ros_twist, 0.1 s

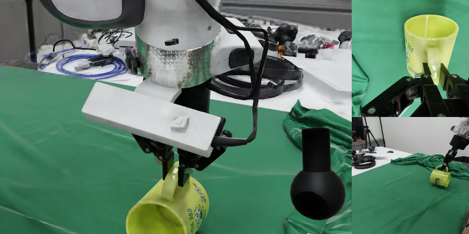R 386 -146 119, 26 13 -96, -4 99 13, 17. Camera -152 -398 459, 83 39 -40, 42 -91 0

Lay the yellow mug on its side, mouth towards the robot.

twist: {linear: {x: 0.000, y: 0.000, z: 0.000}, angular: {x: 0.00, y: 0.00, z: 0.00}}
gripper: {position: 0.045}
